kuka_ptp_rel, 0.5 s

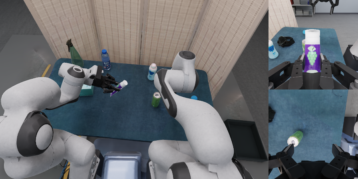R joints 0 -41 0 -153 0 113 46, 335 -251 312, 2 1 -100, -100 1 -2, 85. L joints -17 -26 18 -155 -63 115 79, 373 67 308, 4 -88 -47, -100 -5 0, 29. Camera -179 -48 1108, 56 1 -83, 6 -100 2

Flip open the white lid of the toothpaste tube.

R: PTP_REL {A1 10.45, A2 18.73, A3 22.55, A4 25.22, A5 -2.36, A6 -6.72, A7 24.75}
L: GRIP(0.0)
